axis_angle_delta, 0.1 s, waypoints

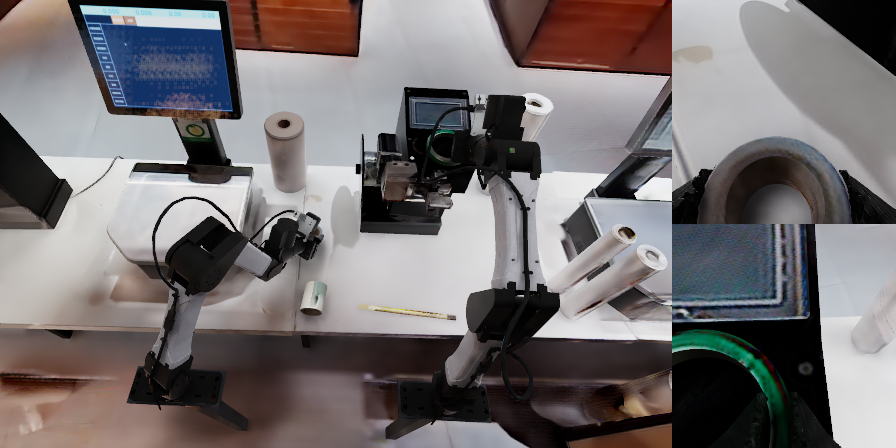R 475 -322 405, 78 -2 -63, -2 -100 0, 13. L 449 30 36, 73 -46 -51, -53 -85 0, 60. Camera -153 -41 1000, 55 0 -83, 5 -100 3

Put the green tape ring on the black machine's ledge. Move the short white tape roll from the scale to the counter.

right position: -0.3 0.3 0.0; rotation: -0.33 0.13 0.94 0.6; gripper: 0.0
left position: -0.3 0.2 -0.3; rotation: 0.31 0.95 0.03 0.4; gripper: 4.0
